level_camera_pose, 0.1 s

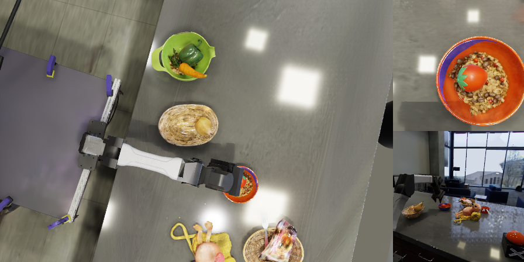R 85 1333 -24, 57 82 -3, -18 8 -98, 51. Camera 1439, 0 100 10, 100 0 0
R521833244557582497482508402051

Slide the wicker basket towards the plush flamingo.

R511829248552585507490514402050
